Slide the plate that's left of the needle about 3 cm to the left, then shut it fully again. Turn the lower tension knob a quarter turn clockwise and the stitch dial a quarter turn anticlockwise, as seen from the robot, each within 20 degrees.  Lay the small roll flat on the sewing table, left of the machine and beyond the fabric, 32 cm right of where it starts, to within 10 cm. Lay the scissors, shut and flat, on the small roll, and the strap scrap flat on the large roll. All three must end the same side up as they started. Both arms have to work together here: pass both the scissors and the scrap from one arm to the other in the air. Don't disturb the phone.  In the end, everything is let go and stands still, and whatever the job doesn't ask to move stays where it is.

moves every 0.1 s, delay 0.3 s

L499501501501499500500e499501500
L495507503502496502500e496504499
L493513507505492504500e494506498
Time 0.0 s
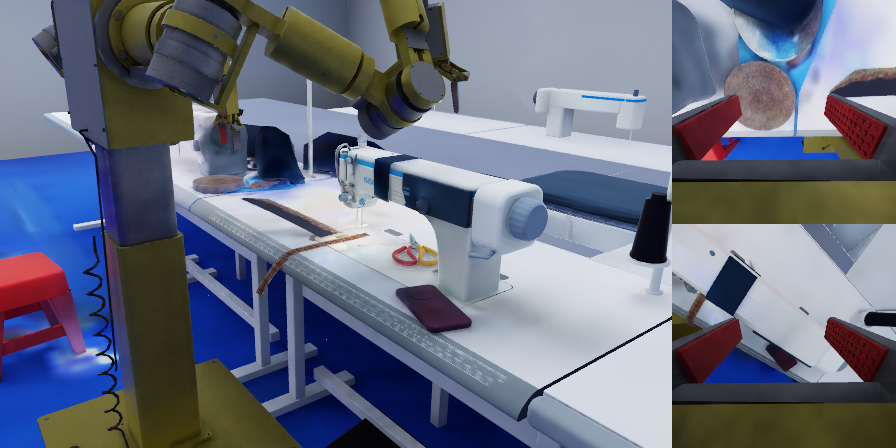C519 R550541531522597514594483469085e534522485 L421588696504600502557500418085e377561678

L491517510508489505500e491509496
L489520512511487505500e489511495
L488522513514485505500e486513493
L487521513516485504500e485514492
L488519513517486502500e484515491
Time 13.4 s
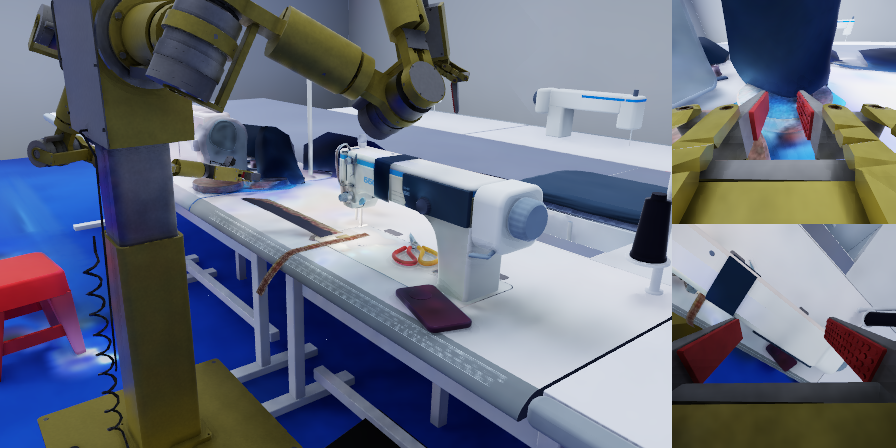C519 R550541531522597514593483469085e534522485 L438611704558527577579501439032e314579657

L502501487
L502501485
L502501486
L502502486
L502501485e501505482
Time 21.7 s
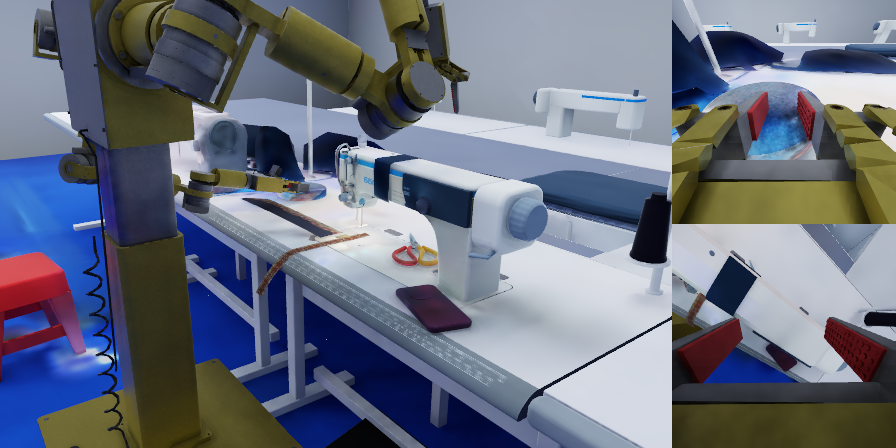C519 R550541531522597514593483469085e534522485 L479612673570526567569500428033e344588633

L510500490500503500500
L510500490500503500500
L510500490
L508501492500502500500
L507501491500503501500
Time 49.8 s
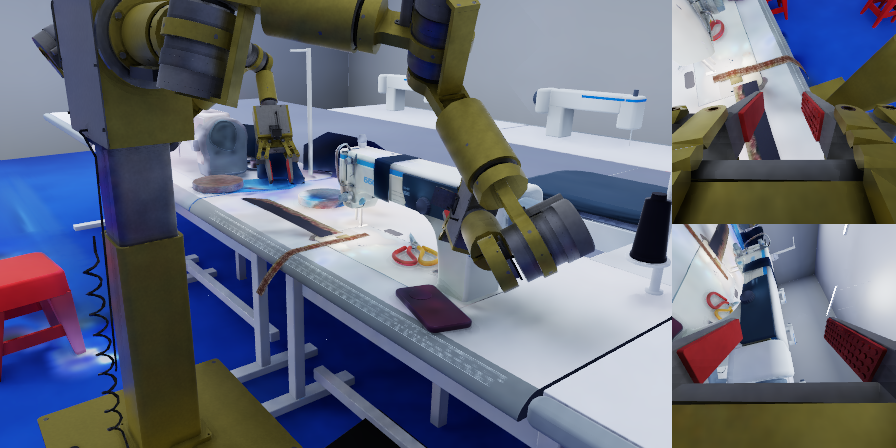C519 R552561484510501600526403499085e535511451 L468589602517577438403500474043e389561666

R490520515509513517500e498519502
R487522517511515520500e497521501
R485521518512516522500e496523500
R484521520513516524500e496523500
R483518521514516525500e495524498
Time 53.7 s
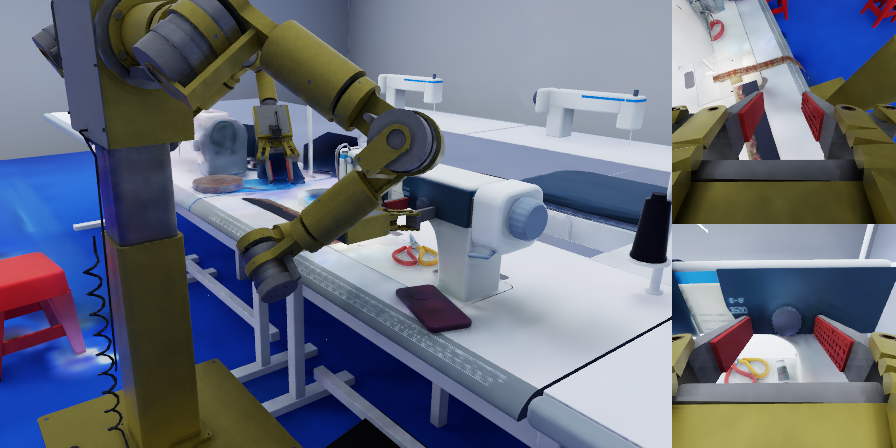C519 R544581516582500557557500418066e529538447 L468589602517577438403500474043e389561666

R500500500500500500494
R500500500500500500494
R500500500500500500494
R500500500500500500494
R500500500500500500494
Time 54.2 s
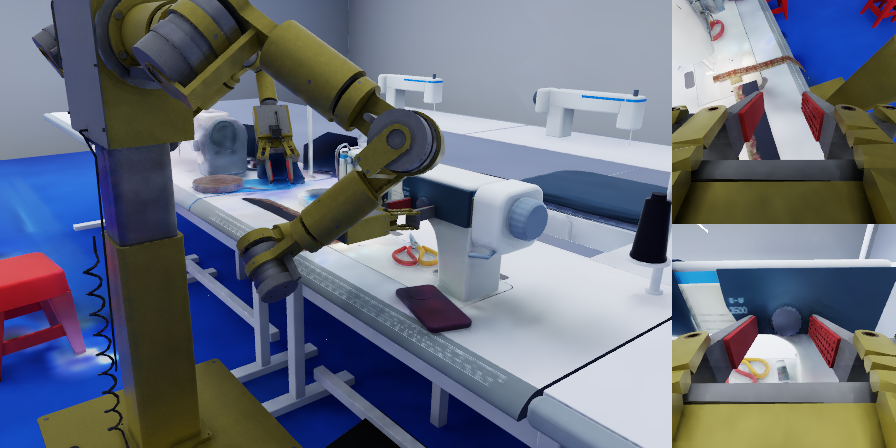C519 R544581516582500557557500418055e529538447 L468589602517577438403500474043e389561666

R500500500500500500494
R500500500500500500494
R500500500500500500494
R500500500500500500494
R500500500500500500494
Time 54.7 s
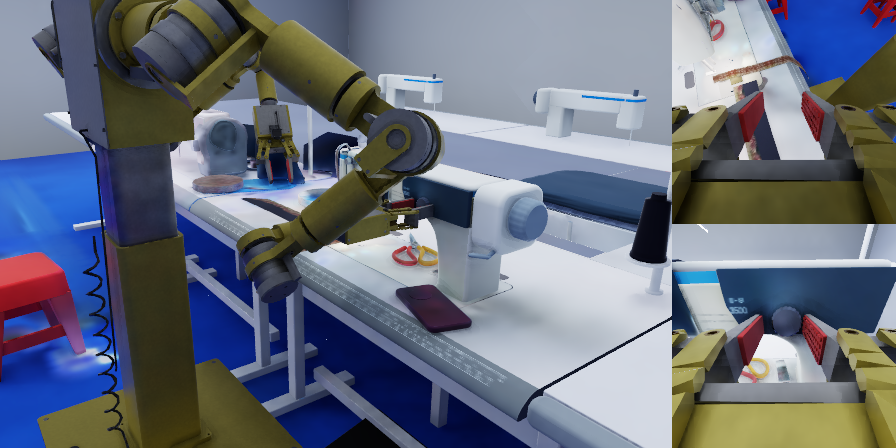C519 R544581516582500557557500418044e529538447 L468589602517577438403500474043e389561666

R500500500500500500495
R500500501500500500494
R500500500500500500494
R500500500500500500495
R500500500500500500495
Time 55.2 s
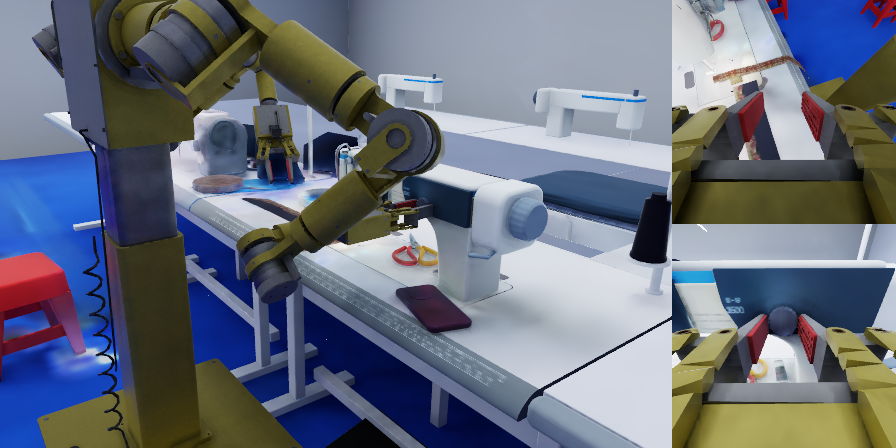C519 R544581515583500556556499417034e529538447 L468589602517577438403500474043e389561666

R500500499482503488507
R500500498463504475500
R499501501460498472500
R499500502460494472500
R499499501460498471500
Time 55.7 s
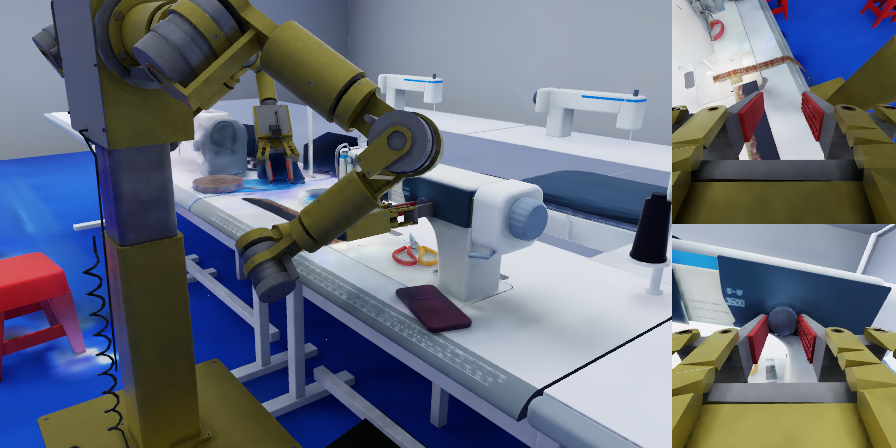C519 R544581515584500554553474419034e529538449 L468589602517577438403500474043e389561666

R500499501461502471500
R499500502460501471500
R499500502459499472500
R499500502477499485500
R499501502497499499500
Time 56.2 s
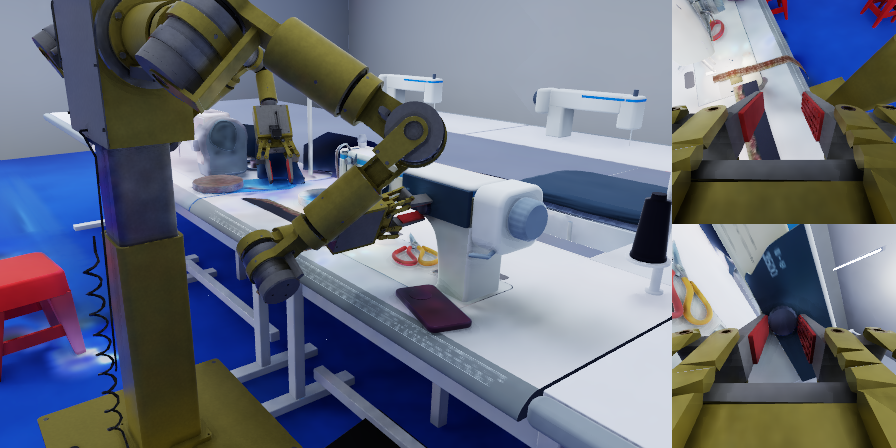C519 R544580515583498556517406471033e530537458 L468589602517577438403500474043e389561666

hold
hold
hold
R500501500500500500518
R500501500500500500519
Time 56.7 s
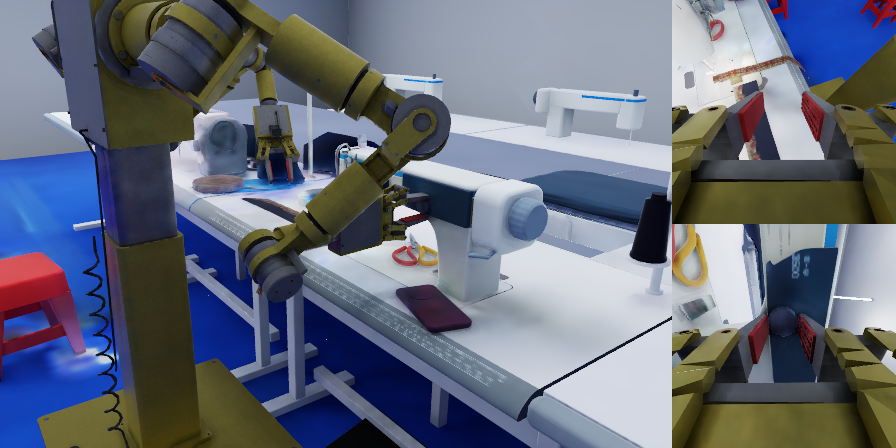C519 R544580515582498557499400499034e531536462 L468589602517577438403500474043e389561666

R500500500500500500514
hold
hold
hold
hold
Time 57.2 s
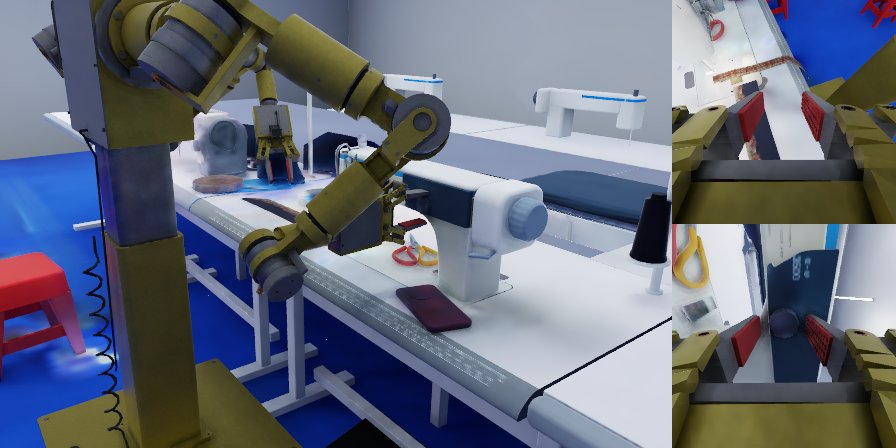C519 R544580515582499557499400499051e531537462 L468589602517577438403500474043e389561666

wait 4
R491500495e496508498
R475500483499500500500e490521492
R473501480e488522491
R487502490e494512495
R497501498
hold
hold
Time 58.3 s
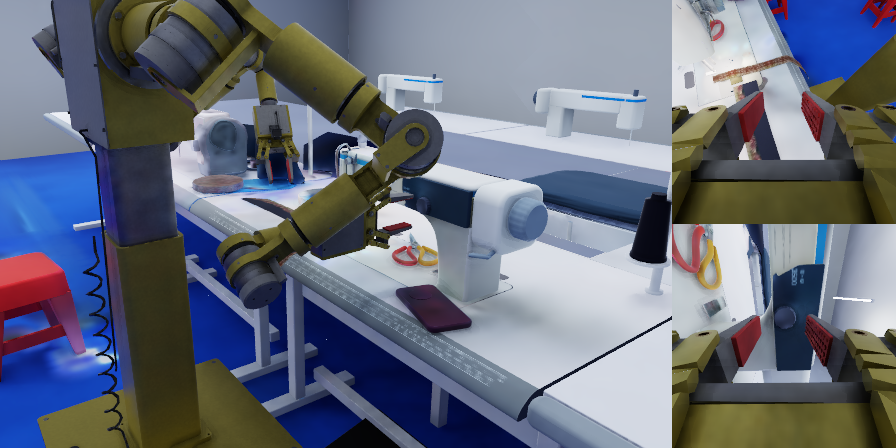C519 R536580510582500557500400500051e528543460 L468589602517577438403500474043e389561666

hold
R497502507e498504505
R486509525500498499500e492515516
R472516547500496498500e483528530
R460519563501496498500e474536541
R451517571502498499500e464540547
R446513572e456539548
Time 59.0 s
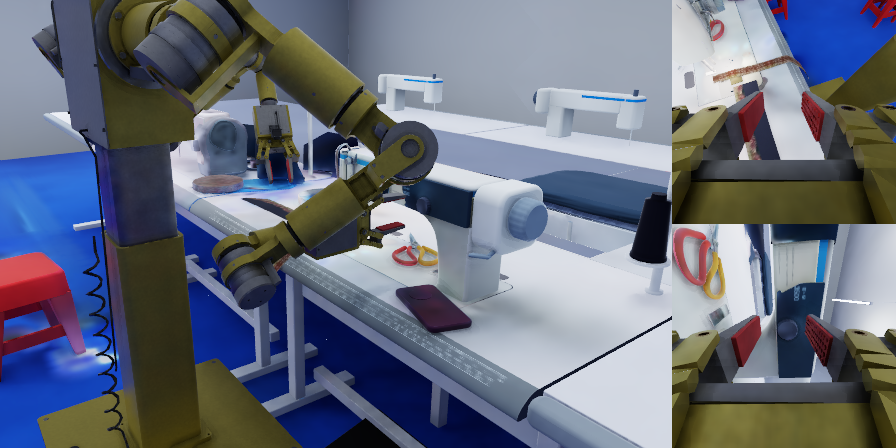C519 R532582517581499559498400500051e524547465 L468589602517577438403500474043e389561666

R447508567501502502500e453533545
R455503555501503503500e456525538
R465501541500503504500e464517528
R478500525500503503500e476510518
R492499509e490504507
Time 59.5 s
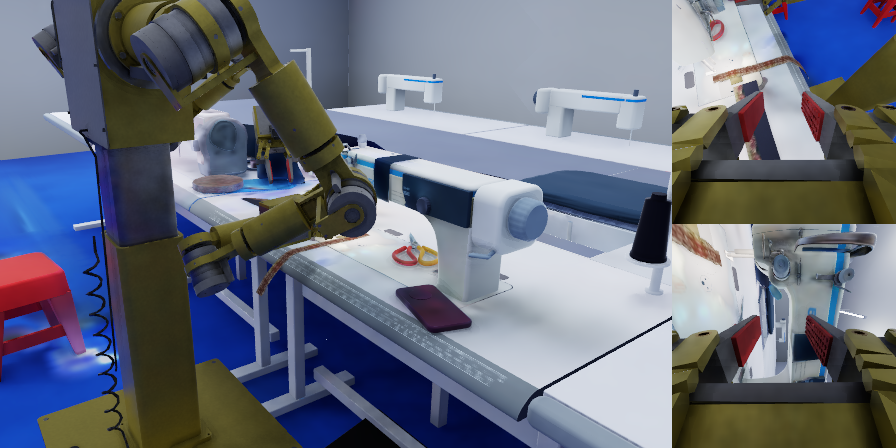C519 R507589552581497559497400500051e506565487 L468589602517577438403500474043e389561666

R498500502
hold
hold
hold
R506500505e505496501
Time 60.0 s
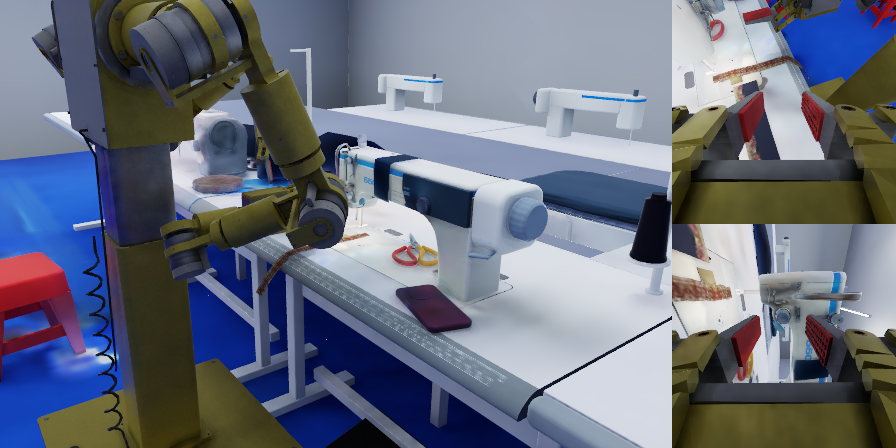C519 R500590562582500557500400500051e497570494 L468589602517577438403500474043e389561666

R517500513e512491503
R519499514e513490503
R510499507e507495502
R503500501
hold
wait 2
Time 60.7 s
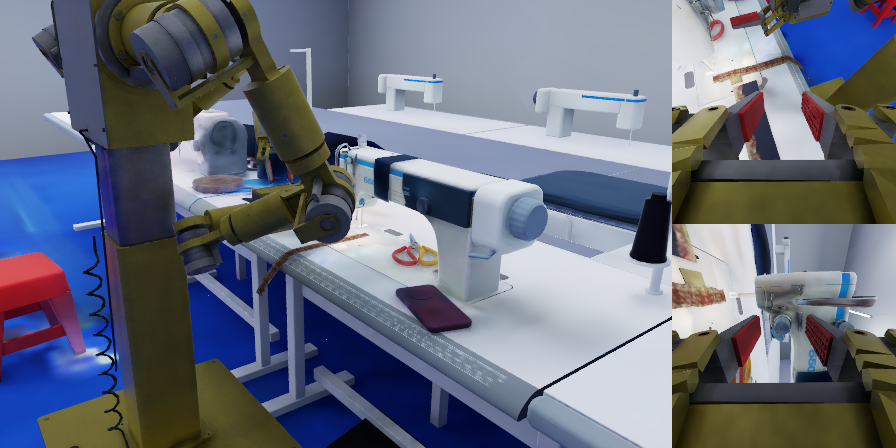C519 R504590566582500557500400500051e500567496 L468589602517577438403500474043e389561666

R500500500500500500495
R500500500500500500495
R500500500500500500494
R500500500500500500494
R500500500500500500495
R500500500500500500494
R500500500500500500494
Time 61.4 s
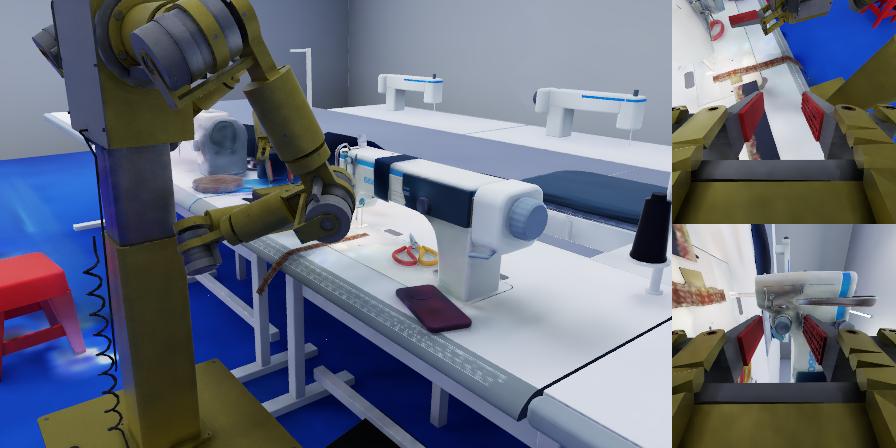C519 R504590566582500557500400500044e500567495 L468589602517577438403500474043e389561666

R500500500500500500495
R500500500500500500494
R500500500500500500494
R500500500500500500495
R500500500500500500494
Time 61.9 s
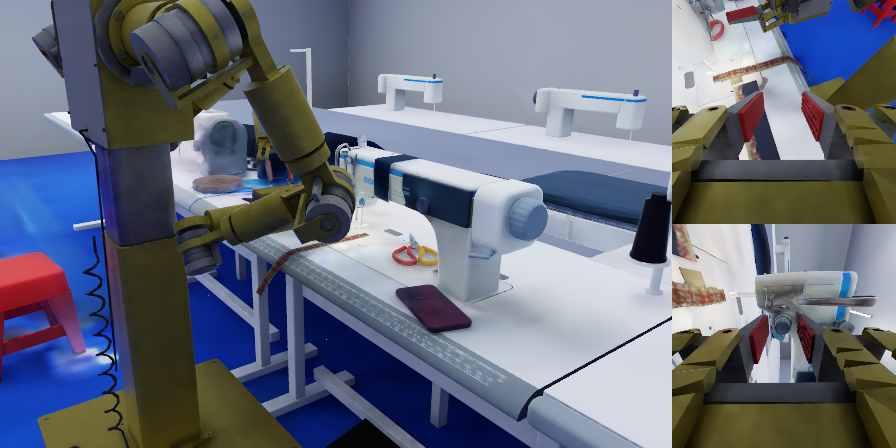C519 R504590566582500557500400500033e500567495 L468589602517577438403500474043e389561666

R500500500500500500494
R500500500500500500495
R500500500500500500494
R500500500500500500494
R500500500500500500495
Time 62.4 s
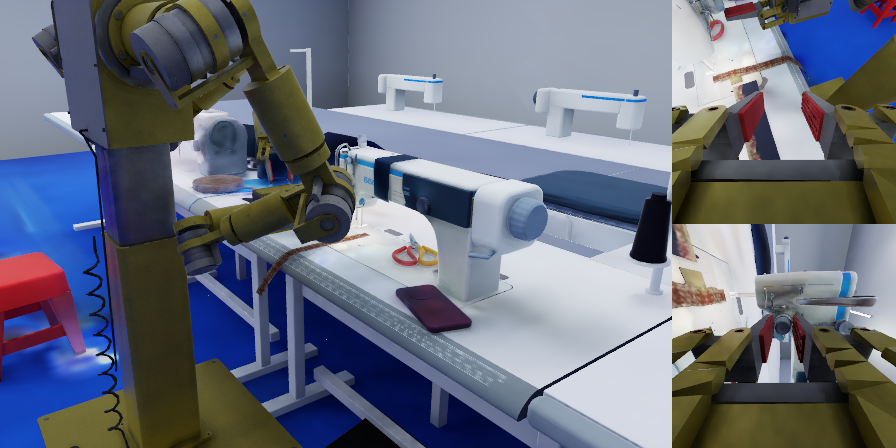C519 R504590566582500557500400500021e500567495 L468589602517577438403500474043e389561666

R500500500500500500494
R500500500500500500495
R500500500500500500495
R500500500518500513507
R500500500537500526500
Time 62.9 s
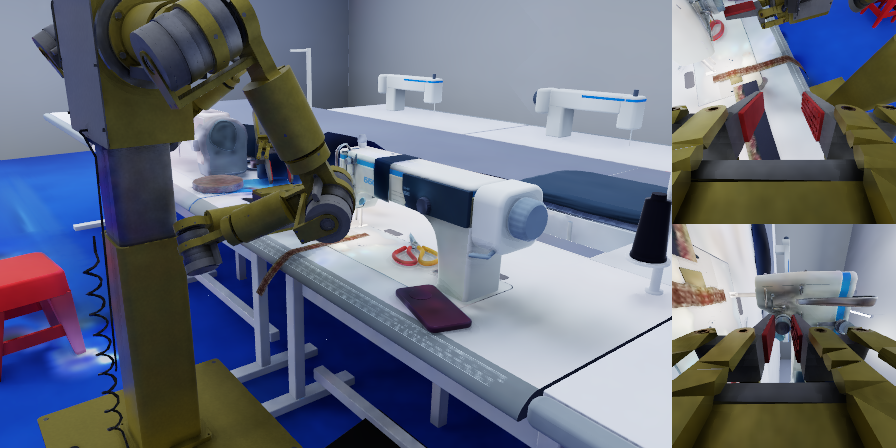C519 R504590566582500557500400500018e500567495 L468589602517577438403500474043e389561666

R501501499540501530500
R501501498539501530500
R500500498540501529500
R500500498541501527500
R500500499541500527500
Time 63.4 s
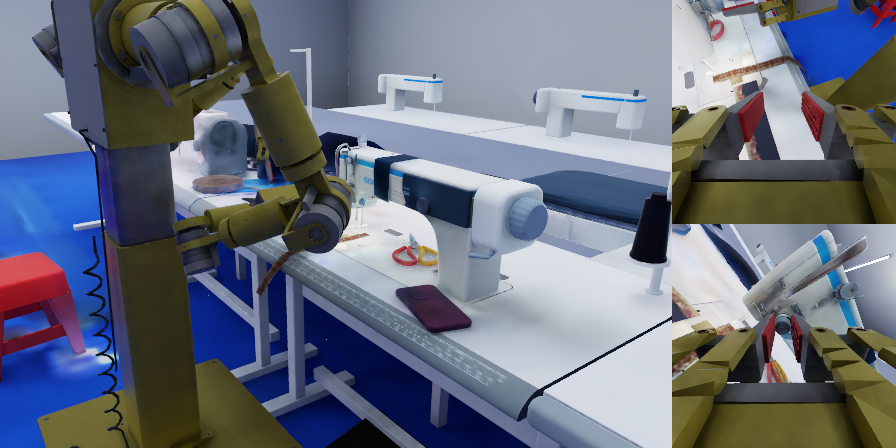C519 R505589566583500556534420450018e499571489 L468589602517577438403500474043e389561666

R500500499540500528500
R501501498521500516500
R500502499503500503500
hold
hold
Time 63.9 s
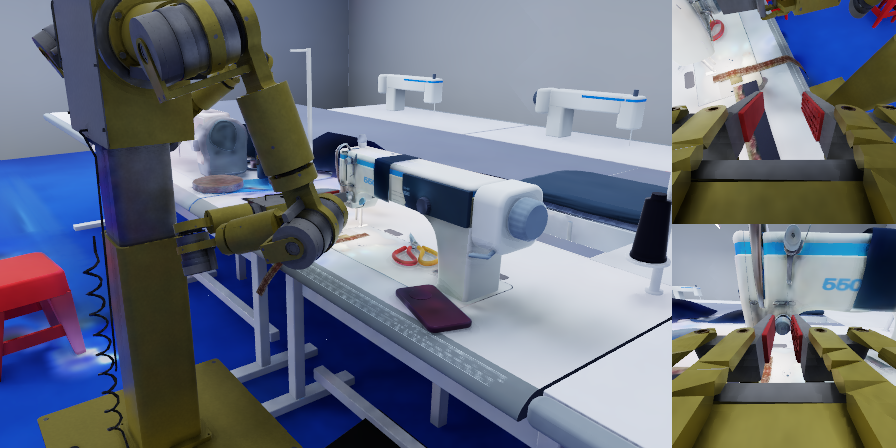C519 R505589565583499556556498417018e496575480 L468589602517577438403500474043e389561666

hold
R500500500500500500519
R500500500500500500519
R500500500500500500515
hold
hold
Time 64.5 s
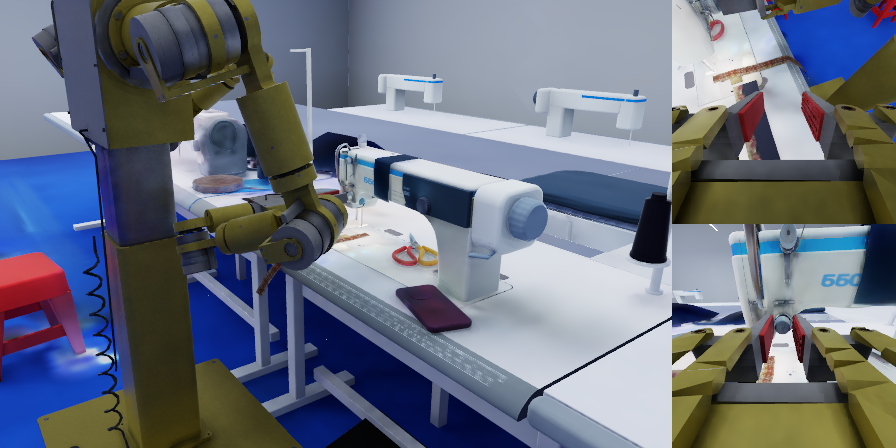C519 R505589565583500556556500417027e496575480 L468589602517577438403500474043e389561666

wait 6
R491501495e495503499
R476502485e485508498
R474502483e484509498
R486501492e492504499
R497501498
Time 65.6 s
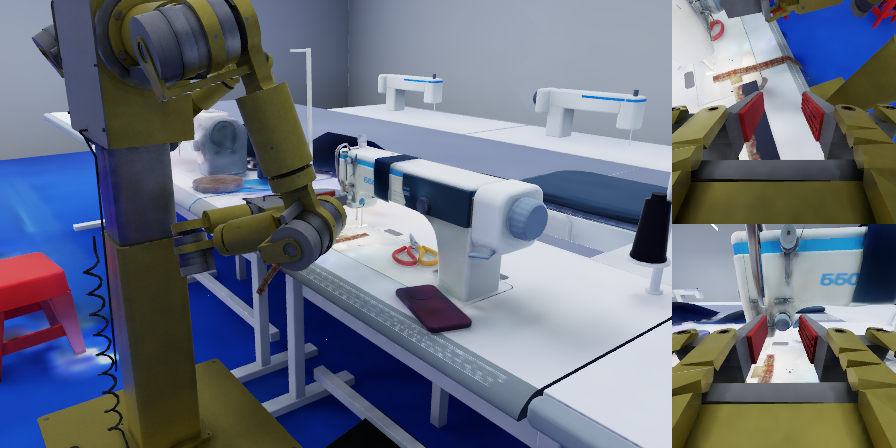C519 R503590563583500556556499417035e495576479 L468589602517577438403500474043e389561666

hold
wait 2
R499499502501498500500e502499501
R496497508503495501500e507495504
R491495514504491501500e513491509
R487494518505487501500e519486513
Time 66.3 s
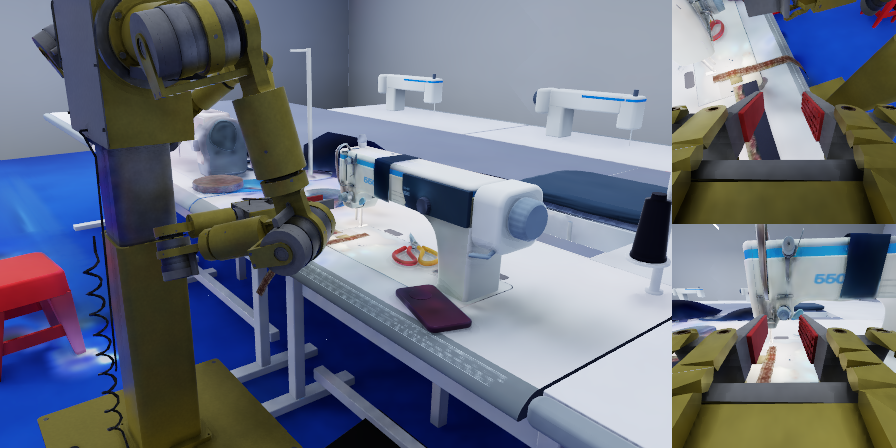C519 R497590560582501557557500418035e491578479 L468589602517577438403500474043e389561666

R484494521506483502500e525480515
R482496520505480502500e529475517
R483500515503479501500e531469518
R485507509500479502500e531465517
R491513502497479502500e532460516
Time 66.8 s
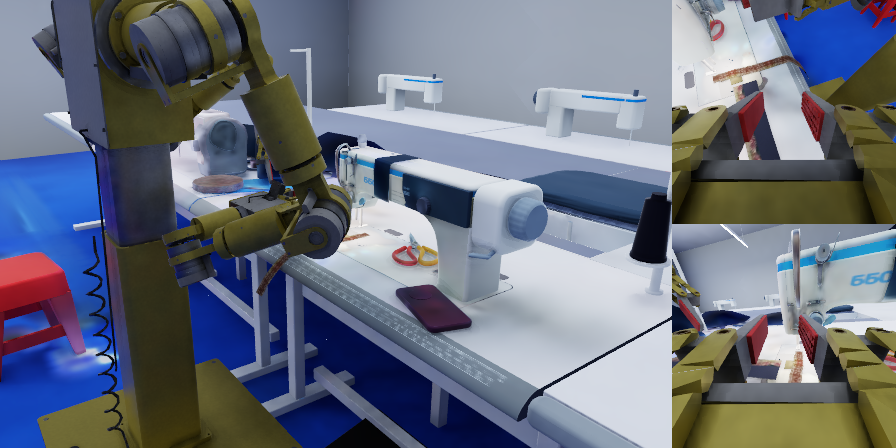C519 R490588569567496574574509434035e500570485 L468589602517577438403500474043e389561666

R500520492493480502500e532455514
R512525483490483502500e530452512
R525528475487487501500e527451509
R537527469486491500500e523451505
R549525462485495499500e521450502
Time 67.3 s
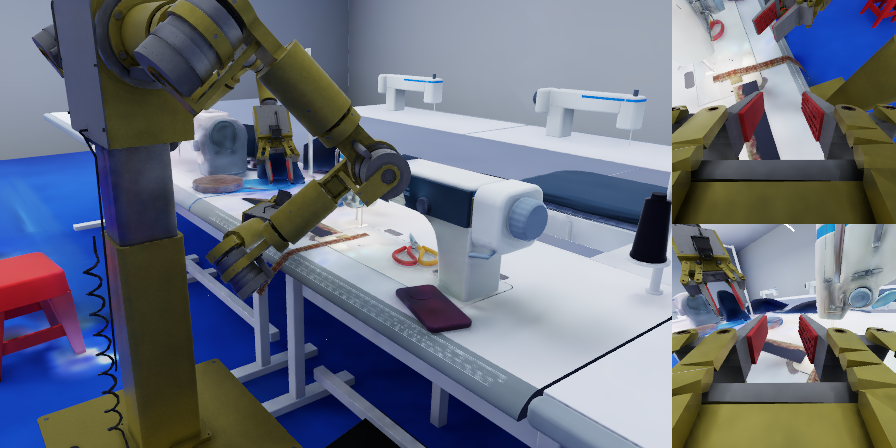C519 R485595570533504594593513466035e517550493 L468589602517577438403500474043e389561666

R557519457484499499500e517452500
R562513455485503499500e514454498
R562506455487505498500e511460496
R557501458489506498500e508465495
R548497466492506498500e505472495
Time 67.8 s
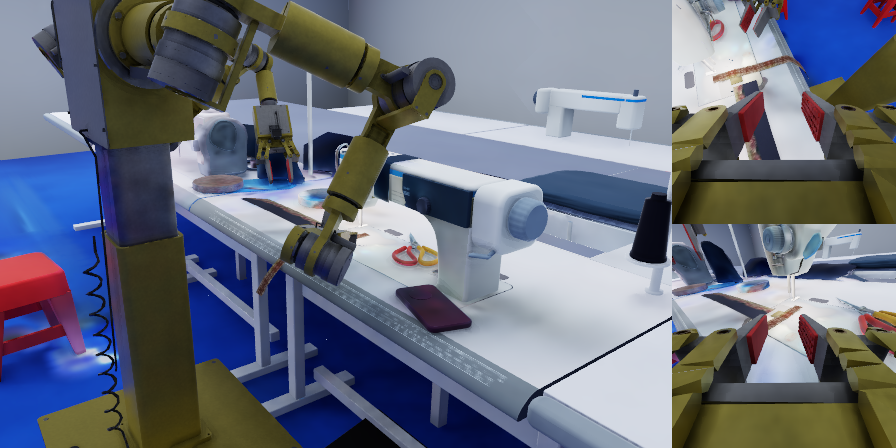C519 R507609551522531592596508474035e528525495 L468589602517577438403500474043e389561666

R535496474495504498500e503481496
R520497485497502499500e502489497
R508499494e501495499
R502499499
hold
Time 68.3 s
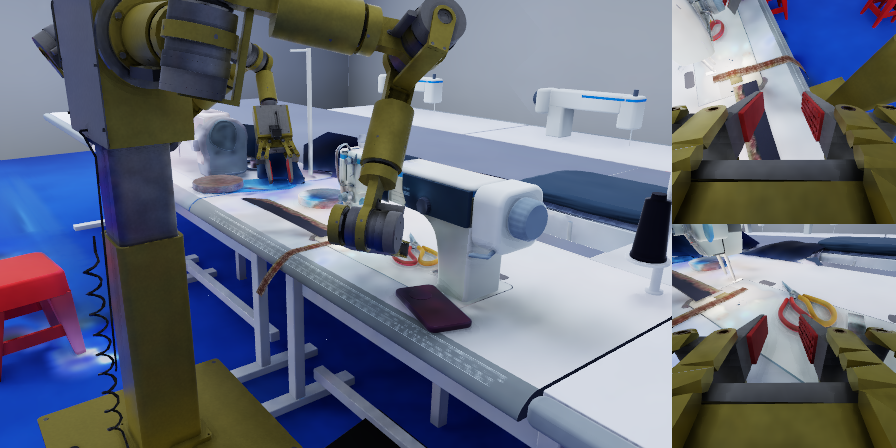C519 R531609533531545584594501465035e531510493 L468589602517577438403500474043e389561666

hold
hold
R504502504500501500513
R507504508500501500513
R508505510500500500510
R509504510
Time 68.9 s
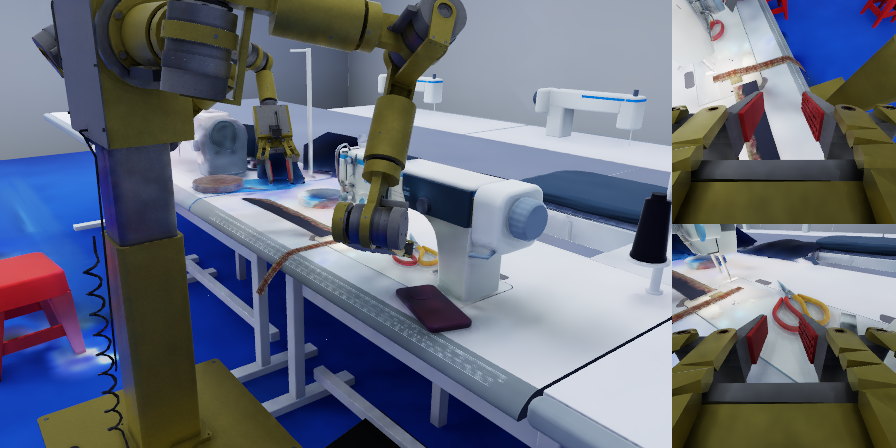C519 R533610532532545583593500464037e531508493 L468589602517577438403500474043e389561666

R509504510
R509504511
R508504510
R508503509
R504502506
